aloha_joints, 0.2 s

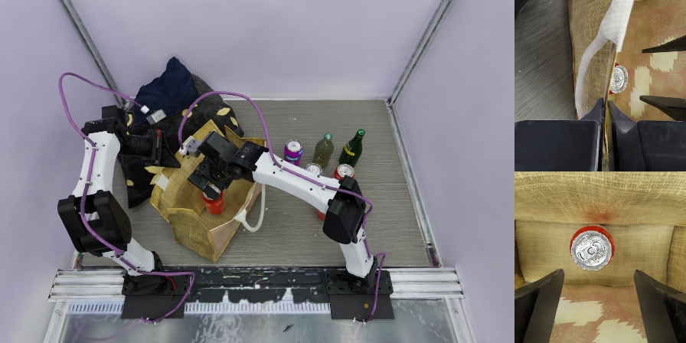R joints 59 116 111 -49 -1 -2, 256 125 173, 28 52 -81, 88 -47 1, 78. L joints 12 92 83 -70 52 25, 307 242 210, 27 -75 -60, -42 -66 63, 4. Camera -175 -2 971, 51 0 -86, 0 -100 0
[0.201, 1.609, 1.449, -1.228, 0.901, 0.444, 0.05, 1.024, 2.021, 1.929, -0.849, -0.021, -0.043, 0.88]

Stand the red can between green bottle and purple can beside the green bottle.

[0.201, 1.609, 1.449, -1.228, 0.901, 0.444, 0.00, 1.042, 2.026, 1.893, -0.773, -0.039, -0.050, 0.88]
